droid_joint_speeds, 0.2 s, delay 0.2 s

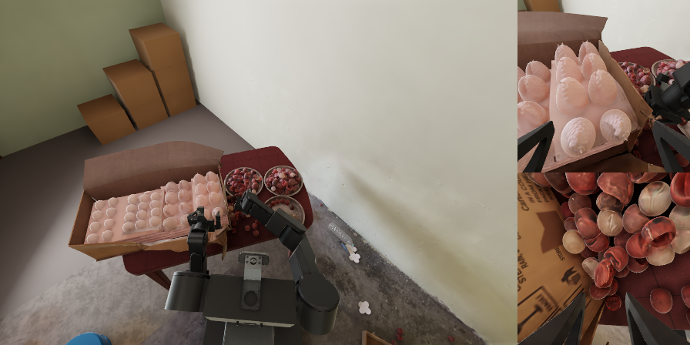R joints -57 -6 63 -64 -81 -66 65, 488 121 91, 0 37 -93, -17 -91 -37, 41. L joints 7 -8 7 142 9 3 -80, 364 247 284, 93 2 -36, 3 -100 1, 99. Camera -110 -20 1204, 63 4 -78, 7 -100 1

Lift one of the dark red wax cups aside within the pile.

[0.02, -0.01, -0.01, 0.02, -0.01, 0.02, -0.01, 0.64, 0.00, 0.00, 0.00, 0.00, 0.00, 0.00, 0.00, 0.01]
